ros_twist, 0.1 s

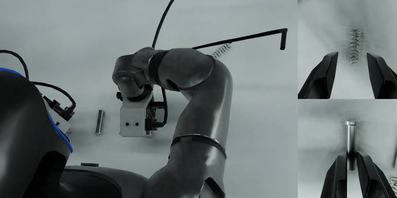R 211 1 15, -22 -1 -97, -1 100 -1, 12. L 188 218 39, 0 -1 -100, -82 57 0, 36. Camera -3 -198 708, 34 26 -90, 9 -96 -25

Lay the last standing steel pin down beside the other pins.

right_twist: {linear: {x: 0.000, y: -0.015, z: 0.000}, angular: {x: -0.04, y: -0.01, z: 0.03}}
right_gripper: {position: 0.037}
left_twist: {linear: {x: 0.002, y: 0.002, z: -0.058}, angular: {x: 0.00, y: -0.02, z: -0.03}}
left_gripper: {position: 0.037}
